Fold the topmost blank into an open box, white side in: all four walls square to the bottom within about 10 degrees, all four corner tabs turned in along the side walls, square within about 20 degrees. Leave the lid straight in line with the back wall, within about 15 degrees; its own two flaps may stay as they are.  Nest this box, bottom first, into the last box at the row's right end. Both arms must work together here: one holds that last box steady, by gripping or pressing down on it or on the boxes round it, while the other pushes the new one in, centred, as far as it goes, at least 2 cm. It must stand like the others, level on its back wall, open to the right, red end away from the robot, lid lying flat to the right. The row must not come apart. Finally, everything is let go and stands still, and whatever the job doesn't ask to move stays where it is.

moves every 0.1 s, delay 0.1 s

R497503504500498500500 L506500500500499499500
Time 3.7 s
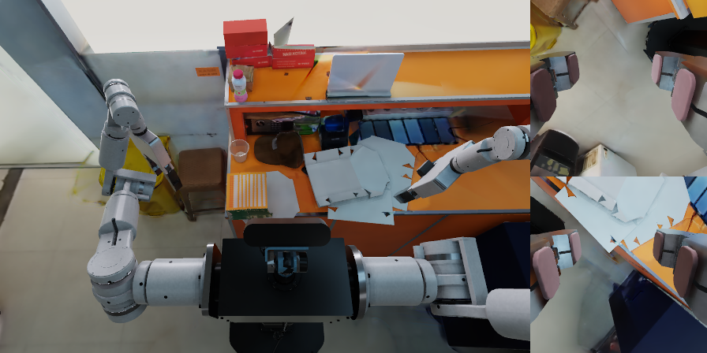C561 R616729367503597526575481563101e633612259 L398764393503600491575492434102e369721366

R497505510500497499500 L514502500500498498500
R495506511499497499500 L516502501500497497500e488494497
R496506511499498499500 L516502501499497497500e482490496
R496506512500497499500 L513502500499497498500
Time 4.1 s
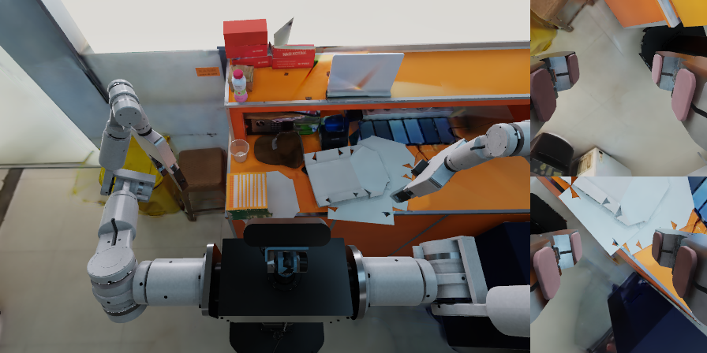C561 R612731370501597525572482567101e633610263 L403764393506599490577489437102e368720366

R496506512500497499500e505497516 L515502500500498498500
R496507511500497499500 L516502500500498498500e494497499
R496506510 L515502500500498498500e491494498
R497505510499498499500 L512502500500498498500
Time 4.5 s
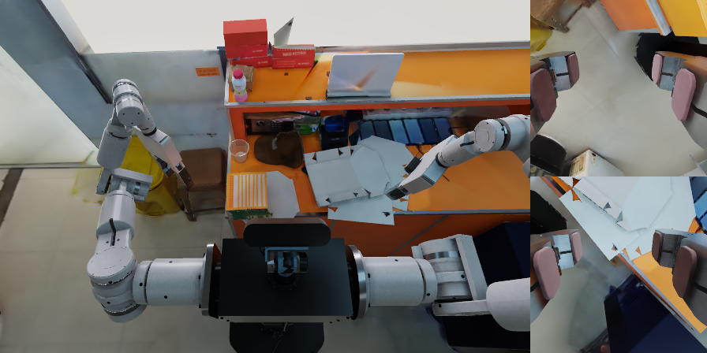C561 R609734373501597525569481570101e634609269 L409765393509599490579487440102e366719366

R496506511499497499500 L514502501499497497500
R496507512500496499500 L516502500499497497500
R496506511500497499500 L516502500500498498500
R496506511500497499500 L516502500500498498500
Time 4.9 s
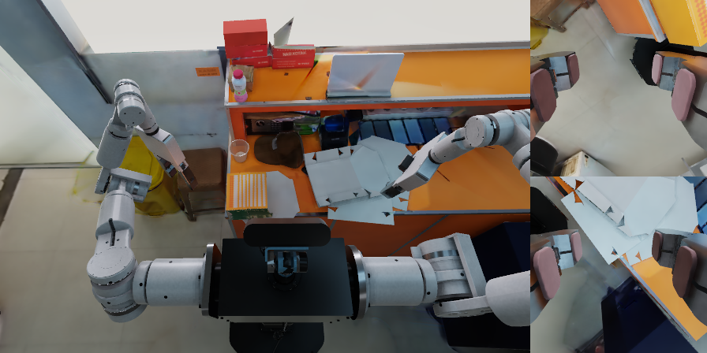C561 R606736376500597523565482574101e633608275 L413765394511599490581485443102e366718366

R496507512500497499500e503499518 L517501500500497497500e501501500
R495507512499497499500e503499520 L517501500499498497500e501501500
R496505510 L513502500499498498500
R497505510500497499500 L514502500500498497500
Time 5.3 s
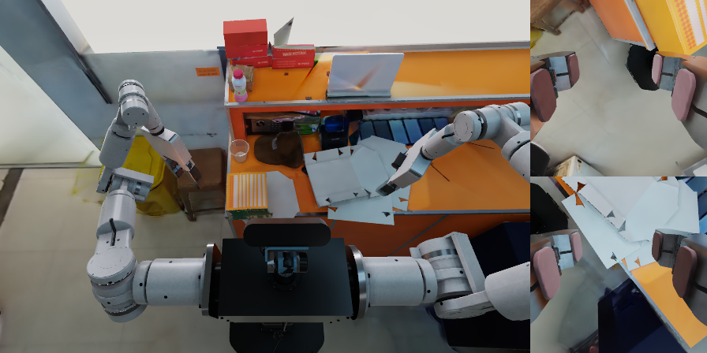C561 R603739380500598522561483578101e633607282 L419765394515598490583482447102e368718367

R496506512500496499500 L516502500500498497500
R496507512500497499500 L516502500500497498500
R496507512500497499500 L517501500499497497500
R495506512499497499500 L517501500499498497500
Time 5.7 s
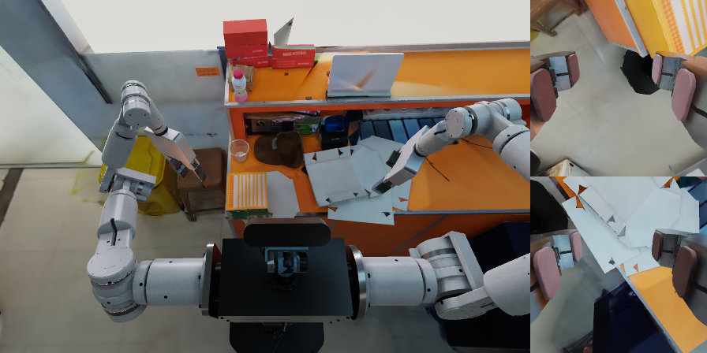C561 R600742384499598521556483581101e632607288 L425765395518598491584480450102e370719367

R495506512499497499500 L516502500500498498500
R496507512500497499500 L516502500500498498500
R497506510 L514501500499498497500
R496506510500498499500 L515501500499498497500e511509501
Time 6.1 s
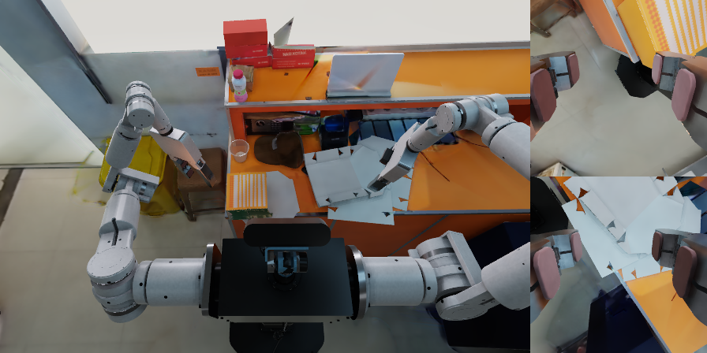C561 R597745387499598520552484584101e631607295 L431765395521597491585478452102e372720368

R496506512500496499500e501502517 L516502499500497498500e512510501
R496507512500496499500e502503518 L517502499500497497500
R495507512499497499500 L516501500500498497500
R495507512499497499500 L516501500499498497500
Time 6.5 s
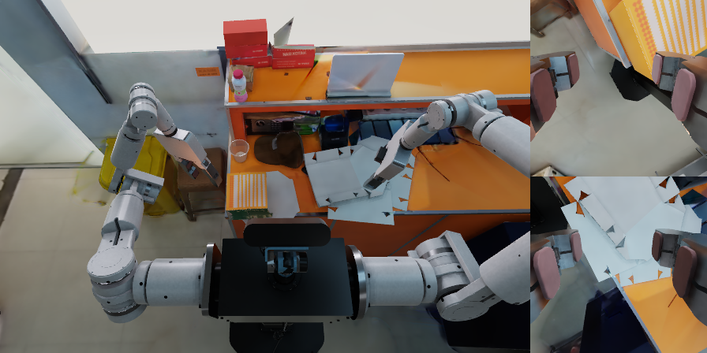C561 R593747391499598519547484587101e630608301 L437765395524597492586475456102e375723368

R495507512500497499500 L517501500499498497500
R495507512500497499500 L517502500500497498500
R496506511500497499500 L514502500500498498500
R497506511500497499500 L514501499499498497500
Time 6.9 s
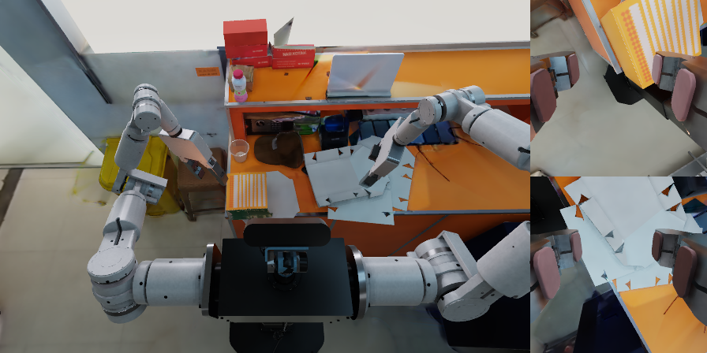C561 R590750394498598517542485589101e628608308 L442766396526596492587473459102e378724369

R496506512500497499500 L516501499499497497500
R495507512500497499500 L516501500500498497500
R495507512500497500500 L516501500500498497500e511508500
R495507513500497499500 L517501500499497498500e512508500
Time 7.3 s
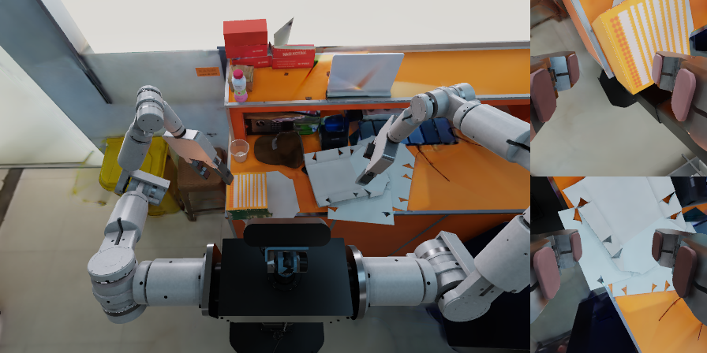C561 R587753398498599516537486592101e627610314 L448766396530595493588470463102e380725369

R495507513499497499500 L518501499499497497500
R496507512499497499500 L516501499500498497500
R497506511500498499500 L513502500500498498500
R496506511500497499500 L514501500499498498500
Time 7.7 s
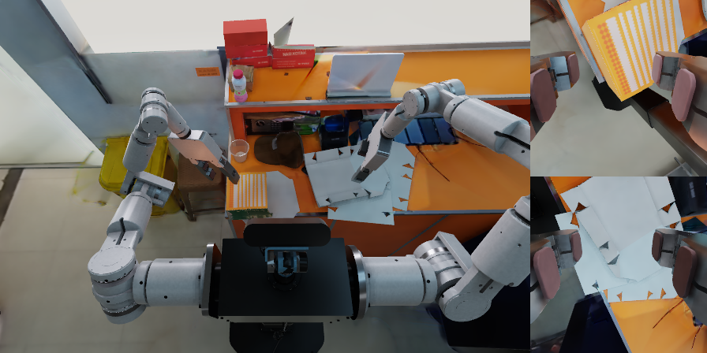C561 R584755402498599515533487593101e625611319 L453766396532594493588468466102e383727369

R496507512500497499500 L516501499499498497500
R495507512500497499500 L516501499500497497500
R495507512500497499500 L516501499500497497500
R495508512500497499500 L517501500499498497500
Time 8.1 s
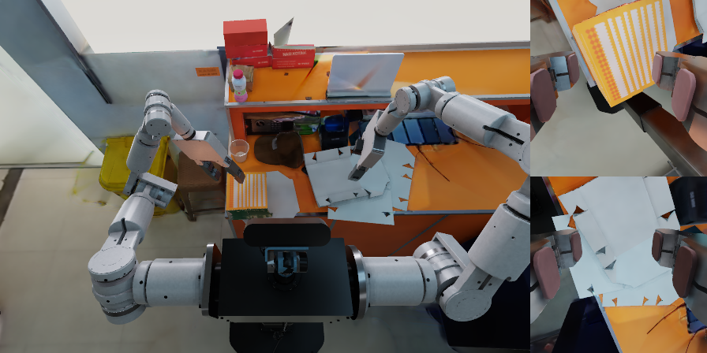C561 R581758406498599514528487595101e622613325 L460766396535593495589465470102e386729369

R495507512500496499500 L516501500499498498500
R495507512500496499500 L516501499499497498500
R497506511 L514501499500498497500
R497506511500498499500 L514501499500498497500
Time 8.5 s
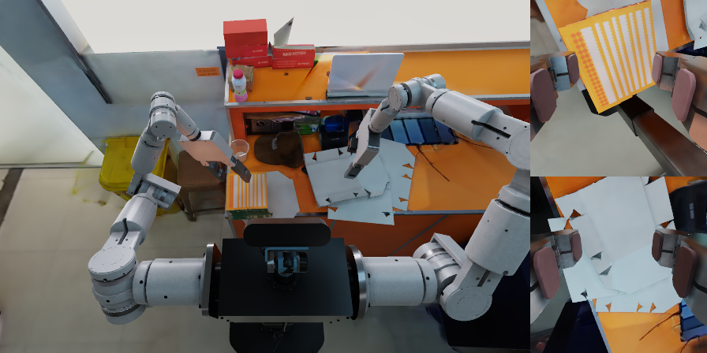C561 R577761409497599513523488597101e620616331 L465767397538592495589462473102e388731369

R495507512499497499500 L515501499499497497500
R495508512500496499500 L516501499499498497500
R495508512500496499500 L516501500499498498500
R495507512500497499500 L516501500499497498500
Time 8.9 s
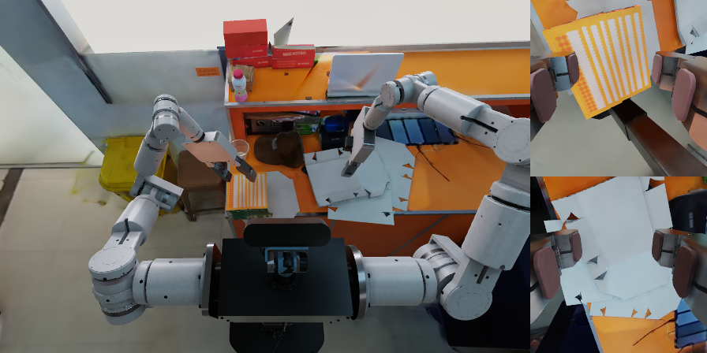C561 R574764412497599512517489598101e618619336 L471767397540591496589460477102e390733368

R495507512500497499500 L516500499500497497500
R495507513500497499500 L516500499500498497500
R496506511500498499500 L514501499499498497500
R496506511500497499500 L515501499499498497500
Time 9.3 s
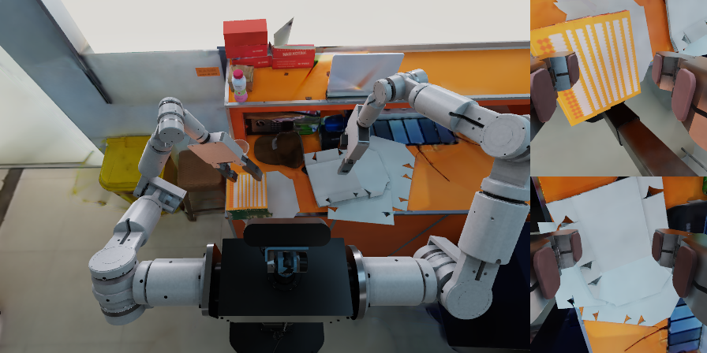C561 R571766416498599511513490599101e615622341 L477767397543590497588457480102e393734368

R496507512500497499500 L516501499500497498500
R495508512500497499500 L516500499500497498500
R495508512500496499500 L516500499499498497500
R495507513500497499500 L516500499499498497500
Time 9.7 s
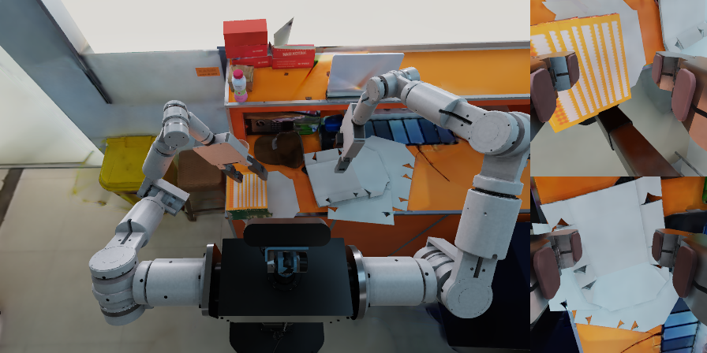C561 R568769419498600510507491599101e613625345 L482768398545589499588455484102e395736368

R495507513500497499500 L516501499499497497500
R495508512499496499500 L517501499499497497500
R496507511 L514500499500498498500
R495507511500498499500 L514500499500498497500
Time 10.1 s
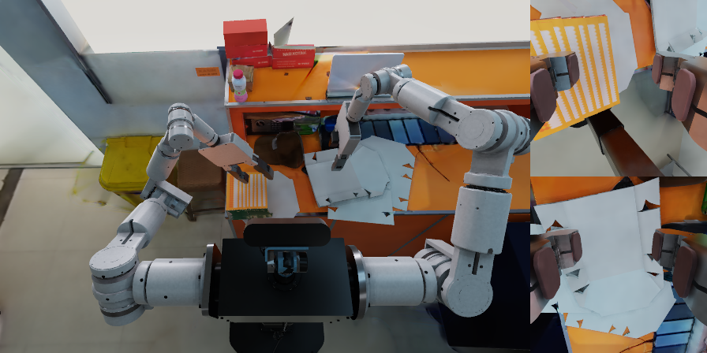C561 R565772423498600508502492600101e609629350 L488768398548588500587453488102e398738367

R495507512500497499500 L515500500499498497500
R495508512500496499500 L516501499499497497500
R495508512500496499500 L516500499499497497500
R495508512500497499500 L516500499499498497500
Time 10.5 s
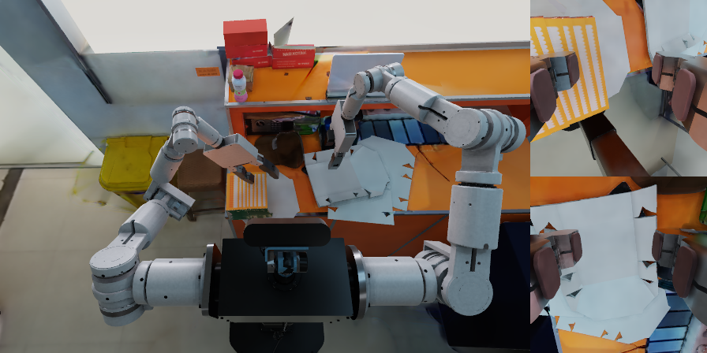C561 R562774427498600507496493600101e606634354 L494768398551586502586450491102e400740366

R495508513500497499500 L516500499499498497500
R495508513500497499500 L516501499499497498500
R495506511500497499500 L514500499500497498500
R496506510500497499500 L514499499500498497500e498503498
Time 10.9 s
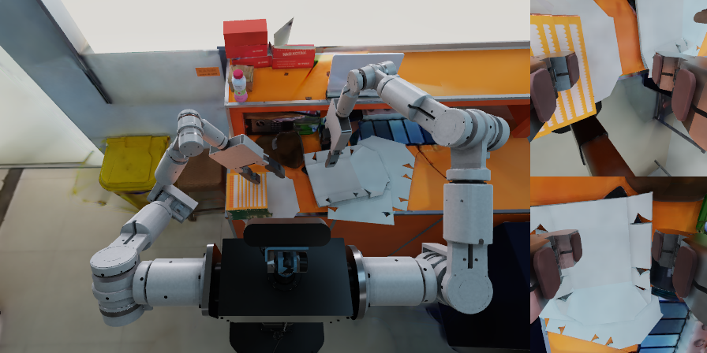C561 R559777431498600505491494599101e603639359 L500769398552585503585448495102e403741365

R495507512500497499500 L515500499499498497500e498503499
R495508513500497499500 L516500499499498497500
R495508512500497499500 L516500499499497497500
R495508512500497499500 L516500499499497497500
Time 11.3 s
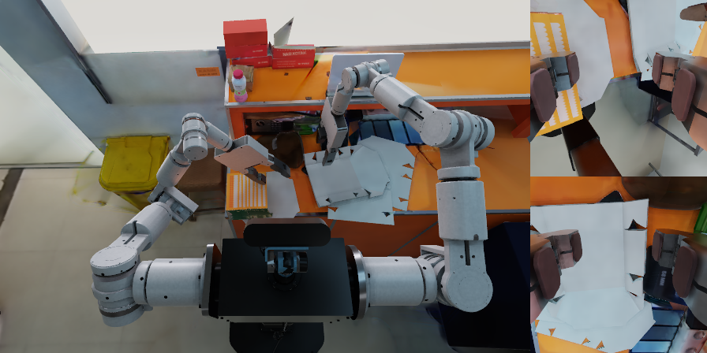C561 R556780434499600504486496599101e599645362 L505769399555584505584445498102e404743365

R494508512500497499500 L516500499500498497500
R494508512500496499500 L516500499499498498500e500502499
R496507511500497499500 L514500499499498498500e497500500
R499504507 L512500501500497498500
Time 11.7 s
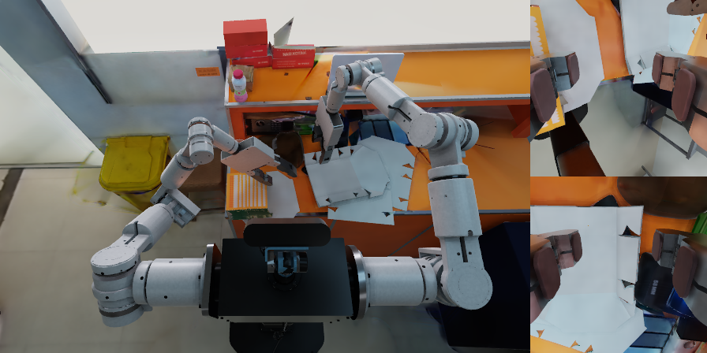C561 R552783438499600503481497598101e596650365 L512770398557582505582443501102e405744364

R501502504 L514500499499497497500
R503501504 L516500498499498497500
R503500504 L516500499499498497500
R503500504 L516500499499497497500e498502499
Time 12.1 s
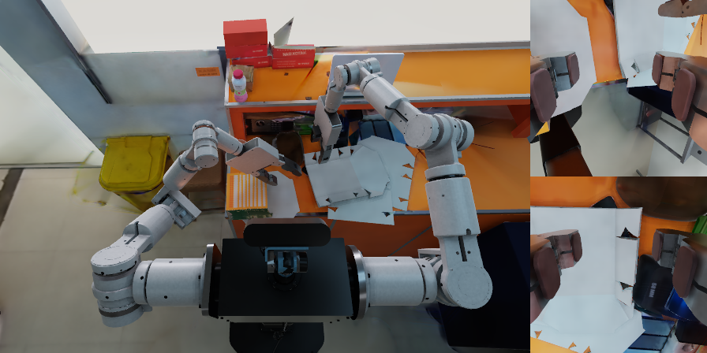C561 R552783438499600503480497598101e595652366 L517770399559581508580441504102e406745364

R503501504 L516500499499497497500e496501500
R501501502 L515500499500498498500
L513499499500498498500
L512499498499498497500
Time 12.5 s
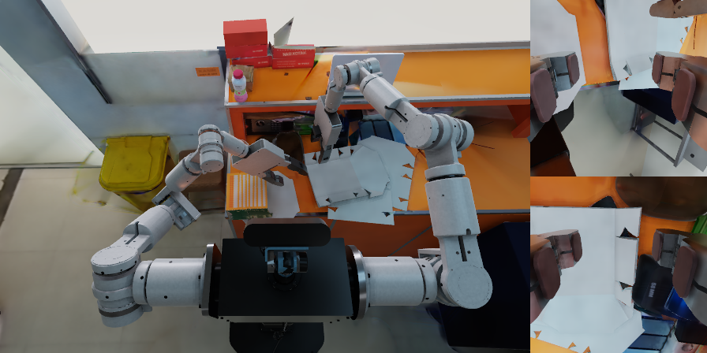C561 R552783438499600503480497598101e595652366 L522770400560579510579439508102e407745363

L512499499499498497500
L512500499e496499501
L511499499499498498500e494497503
L507500500
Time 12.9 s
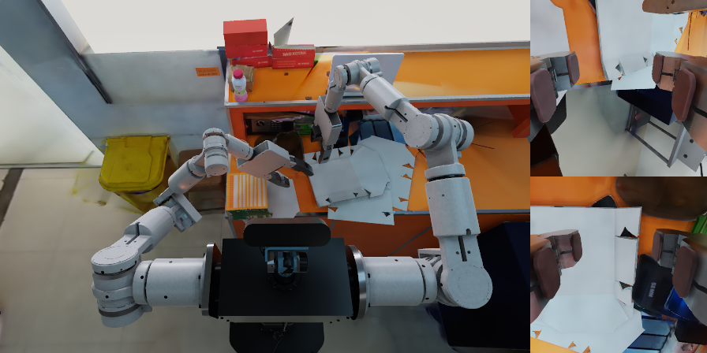C561 R552783438499600503480497598101e595652366 L527771398562578510577437510102e408746363

L508499499500499498500
L508499499
L507500499499499498500
L507499499e497499501
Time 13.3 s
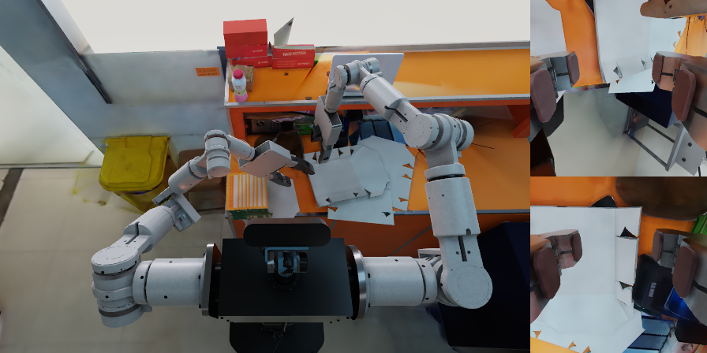C561 R552783438499600503480497598101e595652366 L529770400563577512576436511102e407746363

L506498498499499499500e497498502
L506498498
L506499500500499498500
L506498499
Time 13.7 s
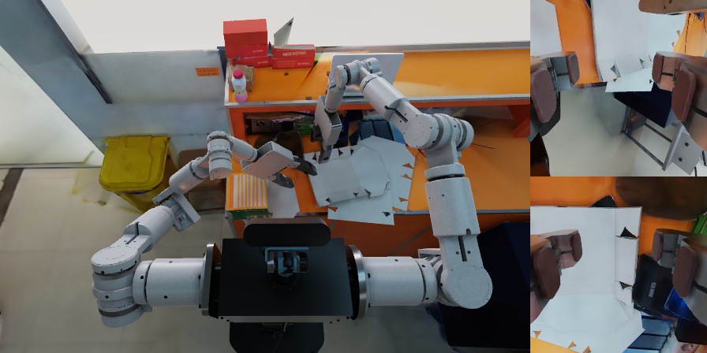C561 R552783438499600503480497598101e595652366 L531771400563577513576436512102e407745363

L504499498
L504499499
L504498499499499499500
L504498499
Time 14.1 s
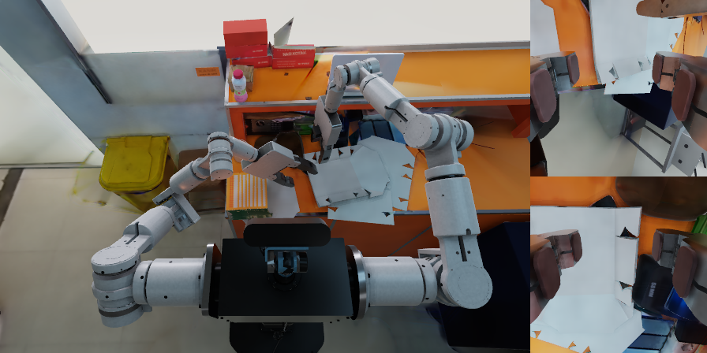C561 R552783438499600503480497598101e595652366 L532771400563576513575435513102e407746363

L505498499
L504499499500499498500
L504499499e496501499
L504499498e497499501
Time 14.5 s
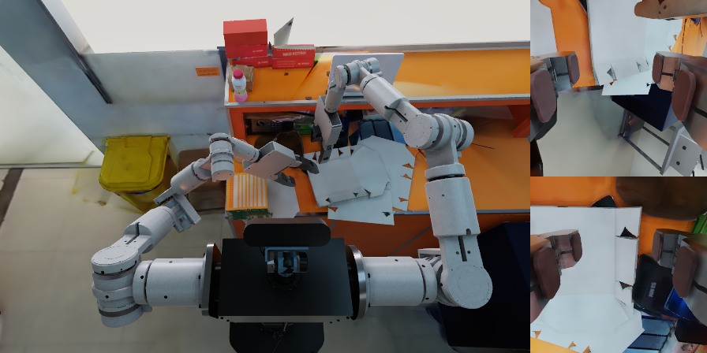C561 R552783438499600503480497598101e595652366 L534771399564575514574434514102e408746363

L503499499
L504498499
L504498499
L504498499499499499500
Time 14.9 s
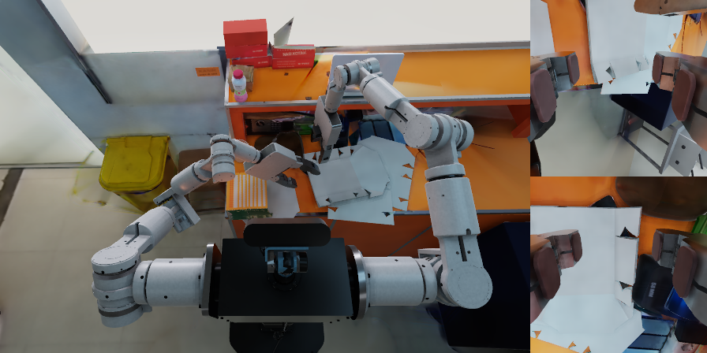C561 R552783438499600503480497598101e595652366 L534771399564576513574435514102e408746363

L503498499
L502498499
L502498499
L502498499
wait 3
R501504501 L505503500
R502508502 L510507501
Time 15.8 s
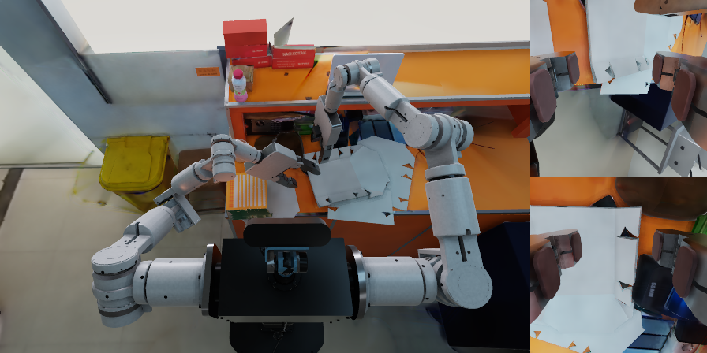C561 R552784438499600503480497598101e595652366 L536771400564575514574434515102e409746363

R502510502 L512509501
R502511501 L511508501
R501511501 L511508501
R501510502500501500500 L511508501
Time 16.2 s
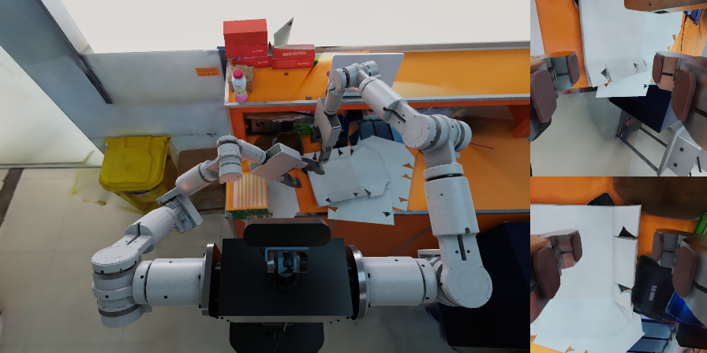C561 R552788439499600503481497598101e595654367 L540774401564575514574434515102e411746362

R501510502 L511507500
R502510502 L511507500
R502510501 L512508501
R501510501 L512508501
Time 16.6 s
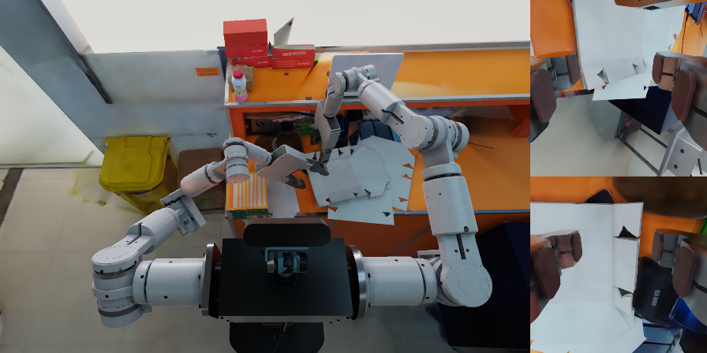C561 R553792440499600503481497598101e595657368 L545777401564575514574434515102e414747362

R501511502500501500500 L512508501
R502511502 L511508501
R502510502 L512508500
R501510501 L511508500
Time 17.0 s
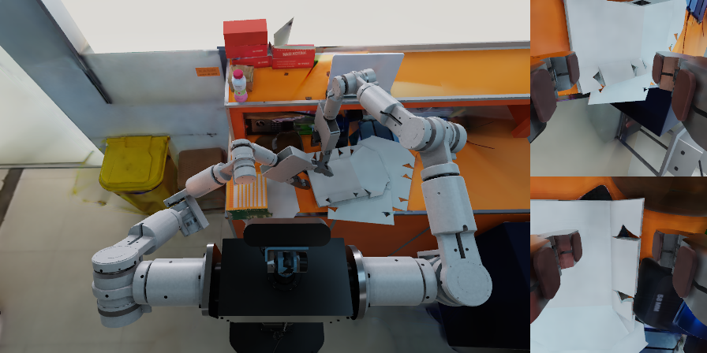C561 R554797441499600503482497598101e595659369 L550781402564575514574434515102e417748361

R501505501 L511508500500501500500
L511508501
L511507501
L511508501
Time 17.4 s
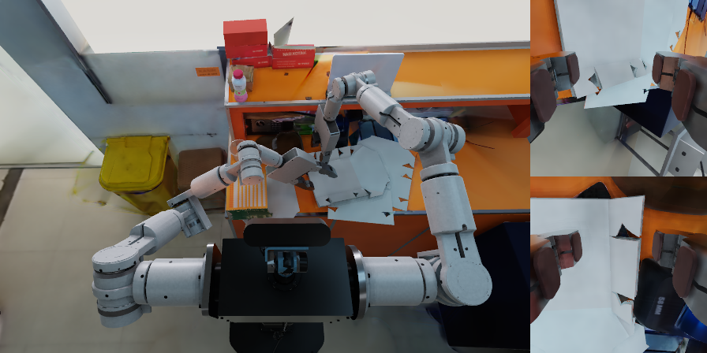C561 R554798441499600503482497598101e595660370 L555784402564575514574434515102e420748360

L511508501
L511507500
L511507500
L507505500
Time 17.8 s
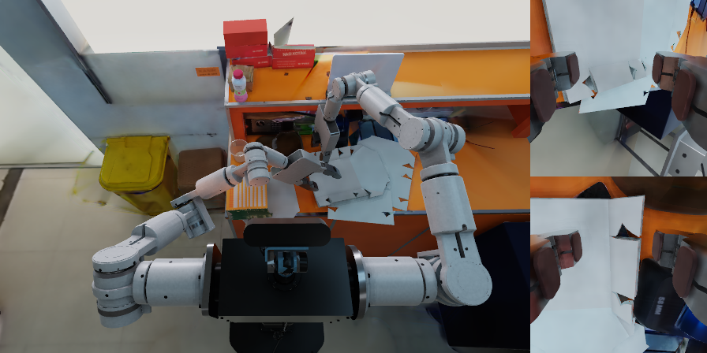C561 R554798441499600503482497598101e595660370 L560787403564575514574434515102e423748360

L506504500
L506504501
L507505501
L506504501
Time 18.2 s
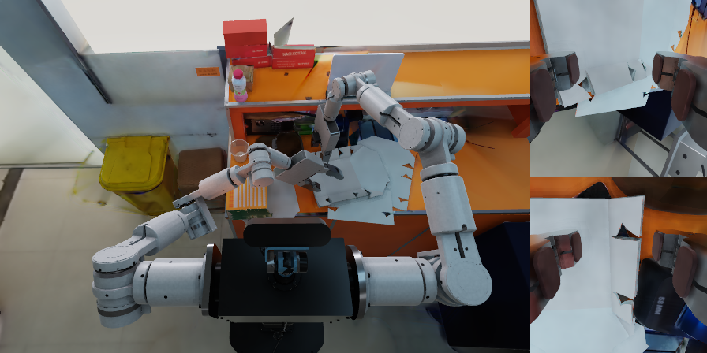C561 R554798441499600503482497598101e595660370 L562789403564575514574434515102e425748359

L506504500
L505504500
L505503500
L504502500
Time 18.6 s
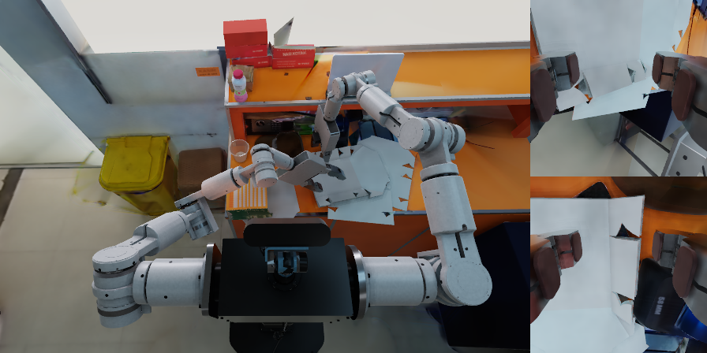C561 R554798441499600503482497598101e595660370 L564790403564575513574434515102e427748359

L504502500
L504503500
L503502500
L502502500
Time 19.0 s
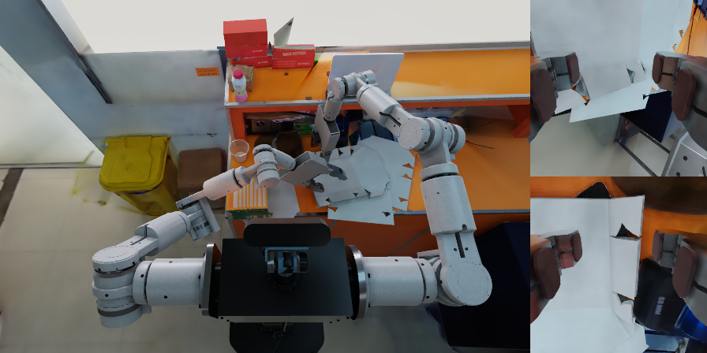C561 R554798441499600503482497598101e595660370 L566791403564575513574434515102e428748358

L502502500
L503502500
L502501500
L502501500
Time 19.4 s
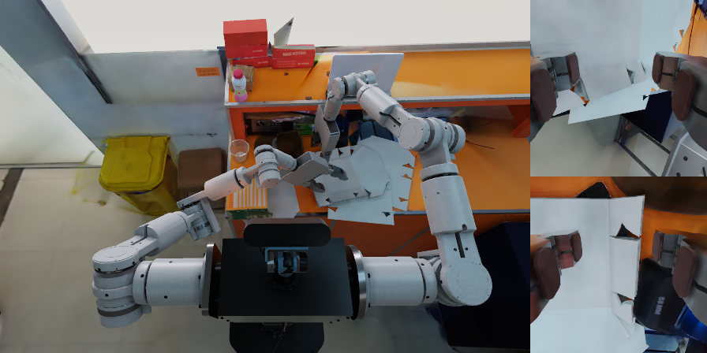C561 R554798441499600503482497598101e595660370 L567792404564575513574434515102e428748358

L502501500
L502501500
L502502500
L502502500
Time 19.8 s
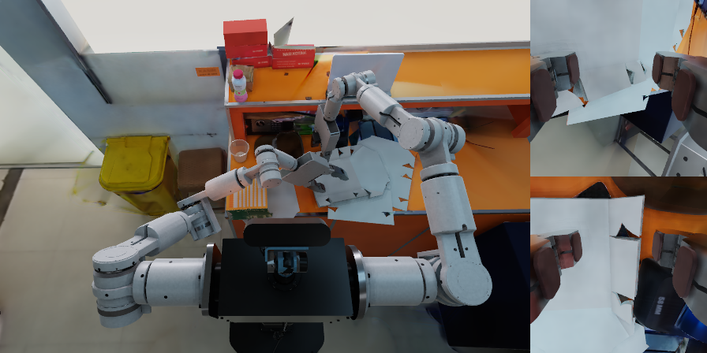C561 R554798441499600503482497598101e595660370 L568793404564575513574434515102e429748358

L502501500
L502501500
L502501500
L502501500
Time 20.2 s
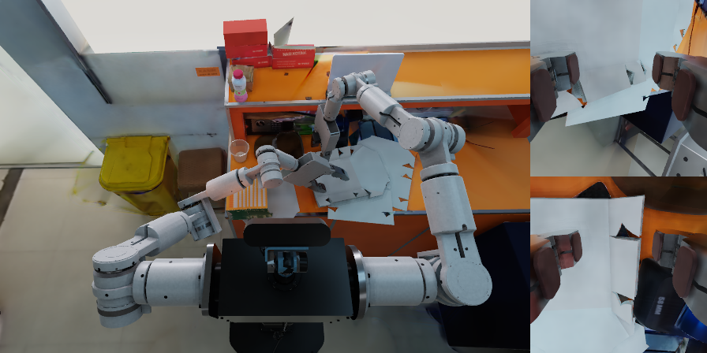C561 R554798441499600503482497598101e595660370 L568793404564575513574434515102e429747358

hold
hold
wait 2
R500502498 L500503499
R501503496 L500506499
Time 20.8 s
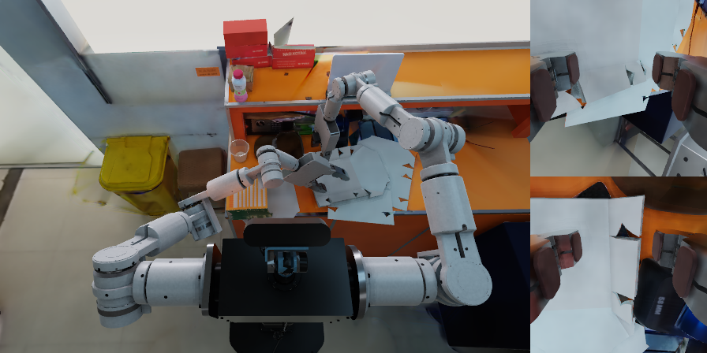C561 R554798441499600503482497598101e595660370 L569793404564575513574434514102e430748358

R501503495 L500507500
R501503496 L499506500
R501502496 L499505499
R501502497 L500505500
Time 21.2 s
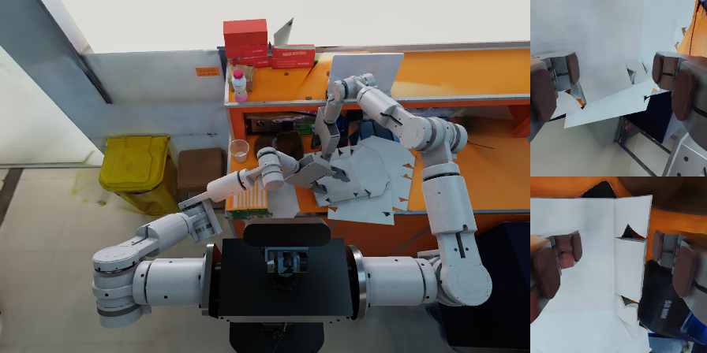C561 R554800439499600503482497598101e596659370 L570795403565575513574434514102e430749357

R501502497 L500505500
R501502498 L500504500
L499503500
L499503500
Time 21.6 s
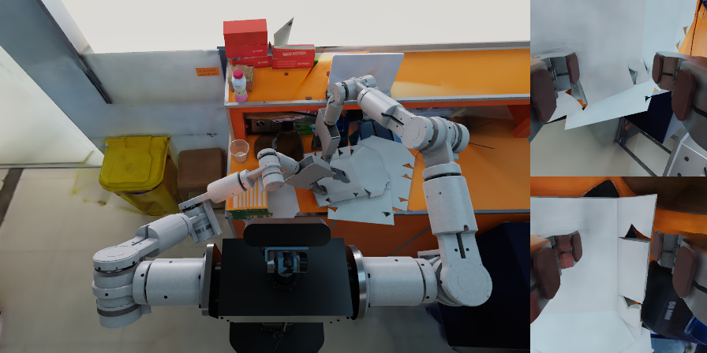C561 R554801438499600503482497598101e596659370 L570797403565575513574434514102e429750356

L499503499
L498502499
L498502500
L499502500e501505495
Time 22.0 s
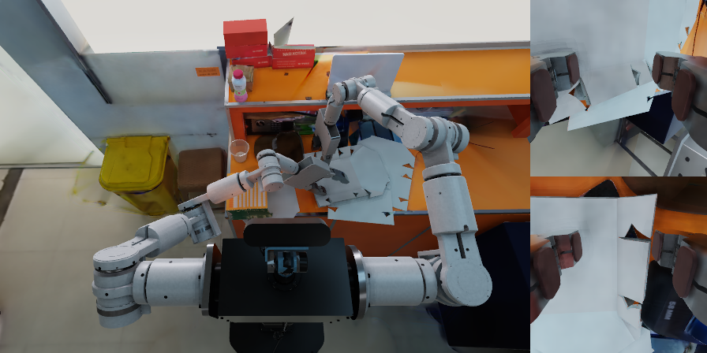C561 R554801438499600503482497598101e596659370 L569798403565575513574434514102e429750356

Le502505495
L500501499
L499502500
L498503500
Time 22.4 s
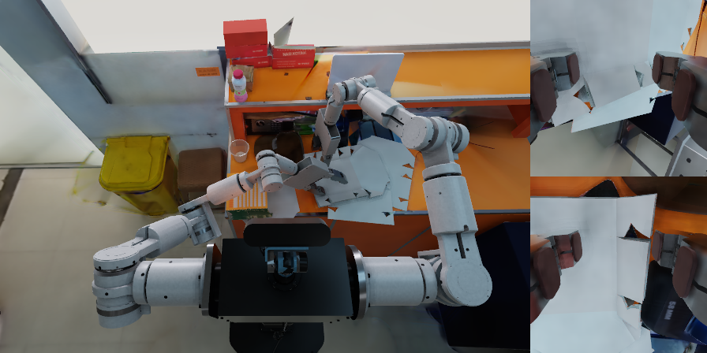C561 R555801438499600503482497598101e596659370 L568799403564575513574434514102e429752355

L499502500
L499502500
L498503500
L499503500
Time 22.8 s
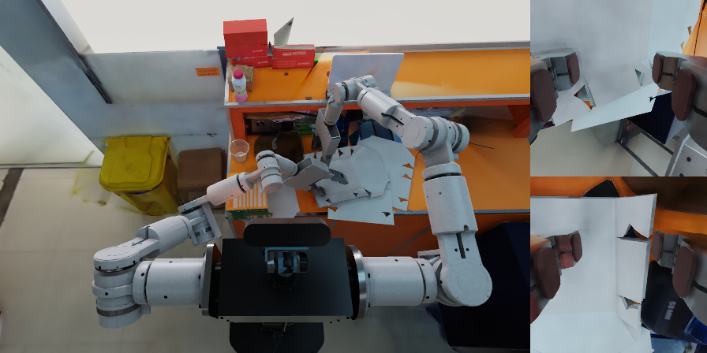C561 R555801438499600503482497598101e596659370 L568799402565575513574434514102e429752355

L499501500
hold
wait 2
R500502501 L498504499
R500505502 L497506499
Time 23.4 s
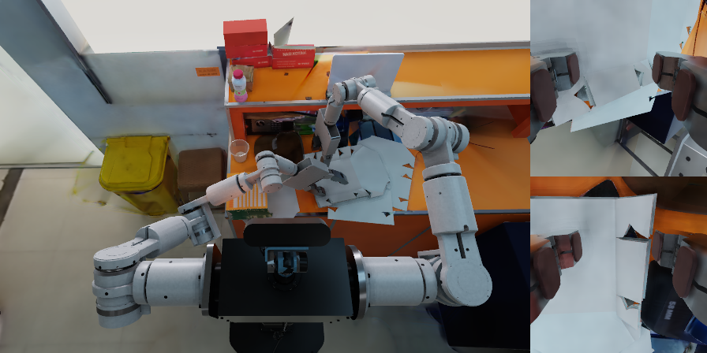C561 R555801438499600503482497598101e596659370 L568799402565575513573433514102e428752355

R500508501 L498504499
R499509501 L499502500
R500506500
R500504497
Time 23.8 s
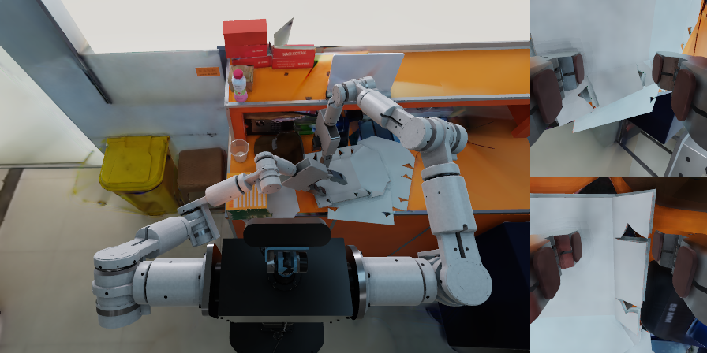C561 R555803439499600503482497598101e596660370 L568800403565574513573433514101e428753354

R501505495
R501503496
R500499497
R500497498 Le502504496
